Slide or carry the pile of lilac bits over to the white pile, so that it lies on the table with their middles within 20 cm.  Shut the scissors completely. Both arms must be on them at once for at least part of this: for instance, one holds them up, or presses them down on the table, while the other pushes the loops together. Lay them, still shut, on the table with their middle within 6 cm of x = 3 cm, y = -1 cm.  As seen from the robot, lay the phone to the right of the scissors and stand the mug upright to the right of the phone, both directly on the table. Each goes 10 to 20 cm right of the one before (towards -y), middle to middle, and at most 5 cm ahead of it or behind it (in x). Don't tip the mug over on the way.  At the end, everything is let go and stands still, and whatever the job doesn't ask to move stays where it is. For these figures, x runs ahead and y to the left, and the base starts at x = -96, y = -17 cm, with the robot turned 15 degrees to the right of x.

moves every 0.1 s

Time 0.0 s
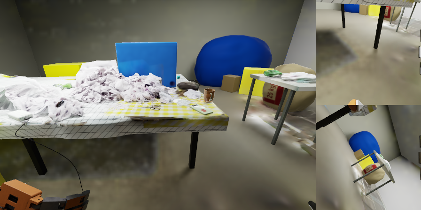C523 R609650320503537593400502502114e606647230 L390648337498564577587464533121e359629271 E500523

R500493500e500493500 L500493500e500493500 B500500502
R500486498e501486499 L500487499e500487499
R500483498e501482498 L501484499e501483499
R500483498e500482499 L501483500e501483500
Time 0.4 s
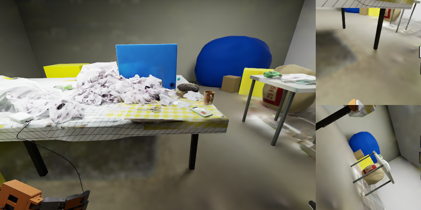C522 R612646318504537593400502504114e607643228 L393644339499564577588464531121e361625273 E500523

R500482498e500482499 L500483500e500482500
R500482499e500482499 L500483500e500482499
R500483499e500482499 L500483499e500483499
R499483498e500482499 L500483499e500483499
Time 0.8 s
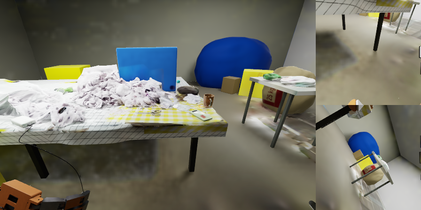C523 R609646321504537593400502504114e604644231 L390644341499564577588464531121e358626276 E500523

R499482498e501482499 L500484500e500482500
R500482499e501482499 L501483500e501482500
R500482499e500482499 L501483500e501483500
R500483499e500482499 L500483500e500482499
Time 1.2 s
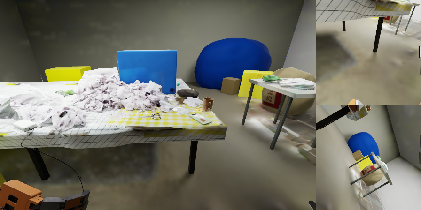C523 R610650320504537593400502504114e605647230 L391648340499564577588464531121e359629275 E500523

R500483498e500482499 L500483499e500482499
R500482498e501482499 L500483499e500483499
R500482499e501482499 L500483500e500483500
R500483499e500482499 L501483500e501483500
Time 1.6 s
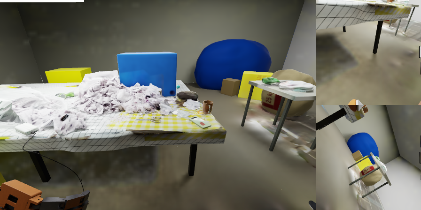C523 R609648318504537593400502503114e605646227 L390647336499564577588464532121e359628271 E500523

R500483498e500482499 L501483500e501483500
R500482498e501482499 L500483499e500482499
R500482499e500482499 L500483499e500482499
R500482499e500482499 L500483500e500482500
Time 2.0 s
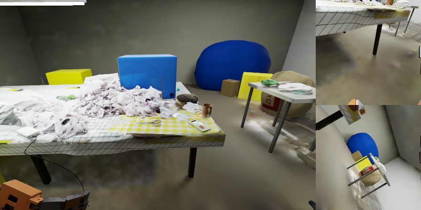C523 R610648320504537593400502504114e605646230 L391647340499564577588464531121e359628275 E500523

R500483498e500482499 L500483500e500482500
R500483498e500482499 L501483500e500483499
R500482499e501482499 L501484500e501483499
R500482499e501482499 L500483499e501483500
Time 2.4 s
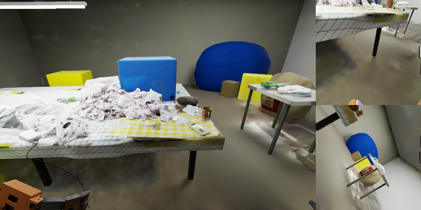C523 R609649322504537593400502504114e604646232 L391647343499564577588464531121e358628277 E500523

R499482499e500482499 L500483499e500483500
R499483498e500482499 L500483500e500482499
R500483498e501482499 L500483500e500482500
R500482499e501482499 L501483499e501483499
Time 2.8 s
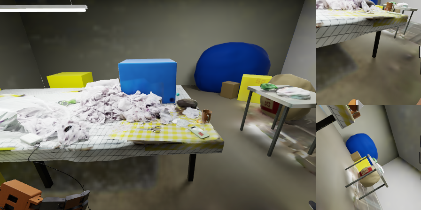C523 R611650315504537593400502504114e606647225 L392648336499564577588464531121e360629270 E500523

R500482499e500482499 L501483500e501483499
R500483498e500482499 L500483500e500482500
R500483498e500482499 L500483500e500482500
R500482499e501482499 L500483499e500483499
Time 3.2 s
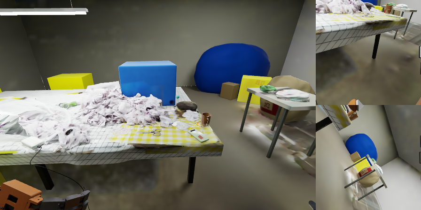C522 R611646320504537593400502503114e607644230 L392645339499564577588464532121e360626273 E500523

R500483499e501482499 L500484499e500483499
R500490498e500489499 L501491500e501490500
R500496498e500496499 L501497500e501497500
Re500499499 Le500499500
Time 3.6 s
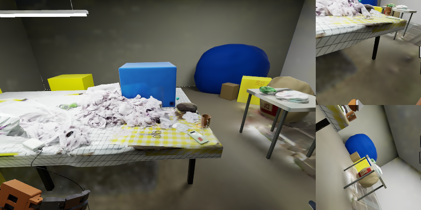C523 R608649319504537593400502503114e604647229 L389648339499564577588463532121e357629273 E500523

Re500499500 Le500500499
Re500499500 Le500500499
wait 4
R503495523493499502500 L507497505495495500493
R506490546486499505500 L514494510489490501493
R506488553484498505500 L517492513488489501500e502500501
R506488553484498505500 L518491514489489501500e500499501
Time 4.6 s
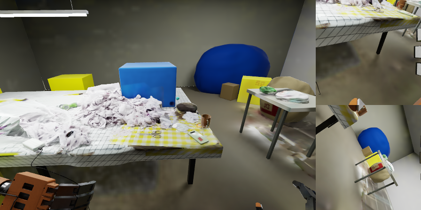C523 R610646337499555583400496502114e608646230 L394646343487575565582472549114e360630274 E500523

R507488553484498506500 L517491514488488501500
R507488553484498506500 L517492513488488501500
R506488552484498506500 L518492513488489501500
R505487551485497506500 L518492513489489501500
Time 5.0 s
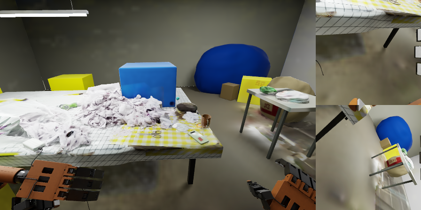C523 R613642359492574567401488502114e611646237 L401643348476586546573484567115e363630277 E500523

R502487545485495505500 L517492514489489501500
R499486540486494504500 L517492513488489501500
R494485531487493503500 L517492513488488501500
R491485524487491502500 L517492513488488501500
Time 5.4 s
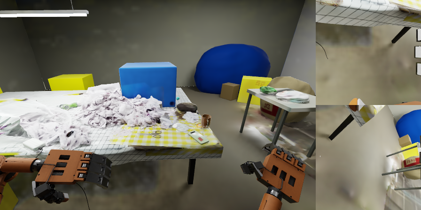C523 R613636375484586548401484497114e612646245 L409640353469592524560500580115e368630281 E500523

R488485517488489501500 L518491514489488501500
R485486512488488501500 L518490514490489500500
R485484509489488501500 L520488514490488499500
R484485509489487501500 L522486514491487498500
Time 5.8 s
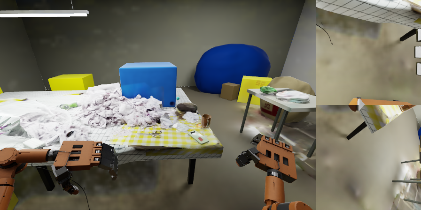C523 R607631380477593528403481483114e615644250 L417635358467594502545514589115e373629286 E500523

R483485509489487501500 L524483515492487496500
R483484509489487501500 L526482515493486495500
R483484508489486501500 L527480515494486495500
R483485507488486501500 L528480515494486495500
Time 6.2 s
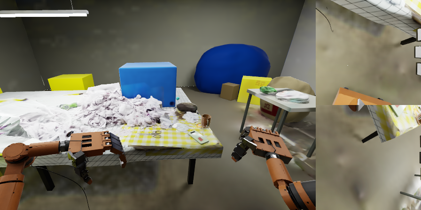C523 R600624383474596506408477468114e623639262 L429628364476596485527522594115e381629288 E500523

R484484504490487500500 L528479515494486494500
R481483501491486500500 L528479515494485494500
R482485497492485499500 L528480515494485495500
R482485495494484499500 L528480515495486495500
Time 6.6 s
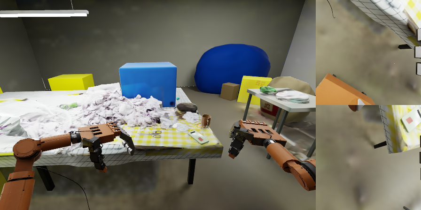C523 R593618383477596488416474452114e632631273 L441619370489595471508530595114e390629291 E500523

R482485492495484499500 L528480515494486494500
R483486490495484499500 L528479515494485494500
R482486489495483499500 L527479515494485495500
R482486488495483499500 L527480515494486495500
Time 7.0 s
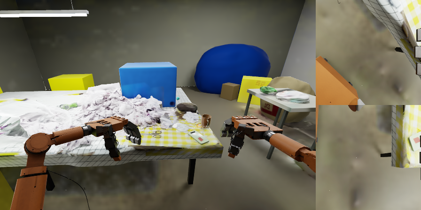C523 R587613379482596477428471437114e639624278 L452612376503592461492539592114e400627293 E500523

R483487487495483499500e508485512 L515489509497492497500e540493502
R483486486495483500500e505487512 L504497503e532496499
R484487483496484500500 L502499499
R486488481497484499500
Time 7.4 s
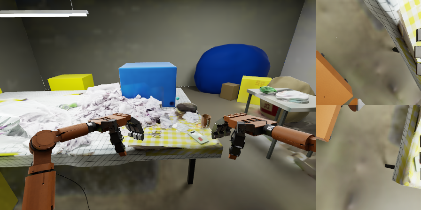C523 R579607372493594466447468421114e643618283 L457607378508591460488540591114e412625294 E500523

R488489478497483499491
R489489476498483500491 Le510498499
R490490475498482500500 Le512497499
R490490473498482500495
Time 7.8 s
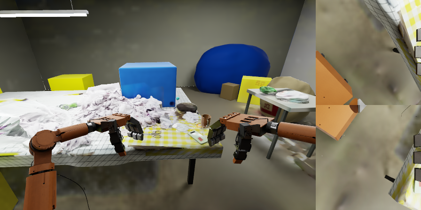C523 R575604362504593463469466411103e645614284 L456608378508591460487541590114e414625294 E500523

R494494484499491500500
R498498496
hold
hold
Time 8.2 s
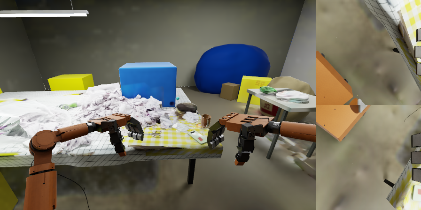C523 R574603359505593462473465410101e646613285 L456608378508591460487541591114e414624294 E500523

hold
B504503501
B508505503
B513508504
B516510505
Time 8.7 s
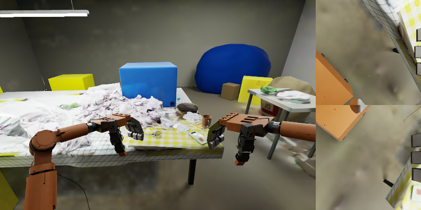C523 R573603360505593462473465410101e645613285 L456608378508591460487540591114e414624294 E500523

B517511505
B517511506
B517511506
B517510506
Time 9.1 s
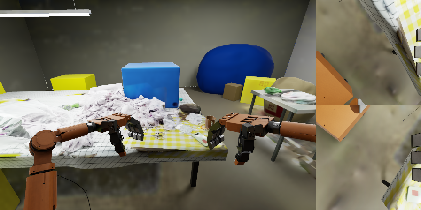C522 R575602361505593462473465410101e647613287 L458607379508591460487540591114e416624295 E500523

B517510506
B516511506
B516511505
B516511506
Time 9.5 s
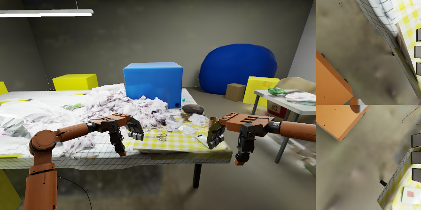C523 R576601361505593463474465410101e648612286 L459606379508591460487540590114e417622294 E500523

B517511506
B517511506
B517511506
B517511506
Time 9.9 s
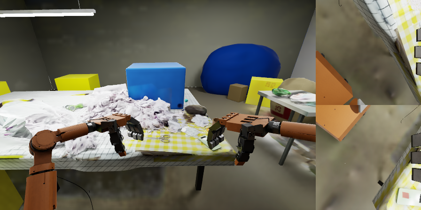C522 R574602360505593462472465410101e645612284 L457607379508591460488540591115e414623296 E500523

B517511506
B517511505
B517511506
B517511506
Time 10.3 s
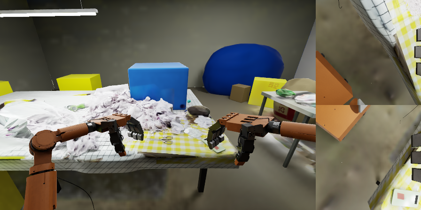C523 R574600361505593462473465410101e647611287 L457605380508591460487540591115e416622296 E500523

B517511505
B517510506
B517510506
B517510506
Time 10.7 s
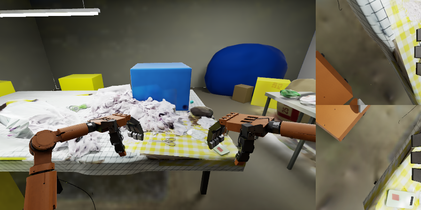C523 R575603360505593462473465410101e646614285 L458608379508591460488540591115e415624295 E500523

B517511506
B517511506
B517511506
B517511506
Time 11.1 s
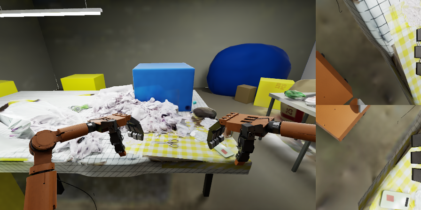C523 R576604361505593463474465410101e648615287 L459609379508591460487540591115e417626295 E500523

B517511506
B516511506
B516511506
B516511505
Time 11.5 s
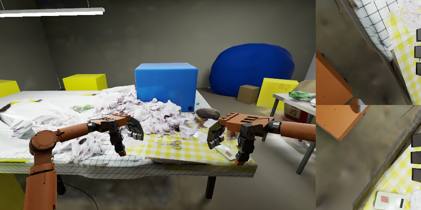C523 R574599361505593462473465410101e646610286 L457604380508591460488540591115e415621296 E500523

B517511505
B517511506
B517511506
B517511506
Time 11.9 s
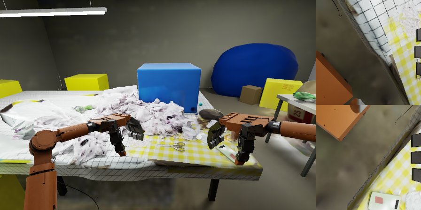C523 R577605360505593462473465410101e649615285 L460610378508591460487540591115e418626294 E500523

B517510506
B517510506
B517510506
B517511506
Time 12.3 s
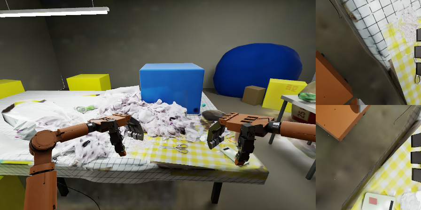C523 R576606359505593462473465410101e648617284 L459611378508591460487540591115e417628294 E500523

B517511506
B517511505
B517511505
B517511506
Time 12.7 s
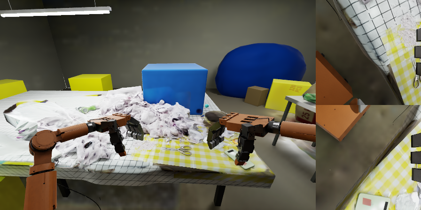C522 R576601360505593462472465410101e647612285 L459606380508591460488540591115e416623296 E500523

B517511506
B517511506
B517511506
B517511506
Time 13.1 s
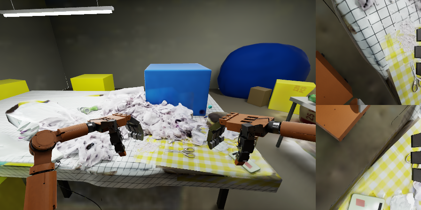C523 R575601361505593463473465410101e647612286 L458606379508591460487540591115e416623295 E500523

B517511506
B517510506
B517510506
B517510505
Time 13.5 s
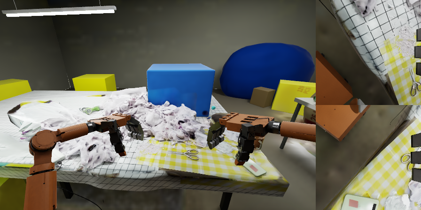C523 R575605363505593462473465410101e647616288 L458611382508591460488540591115e416627298 E500523

B517511505
B517511506
B517511506
B517511506
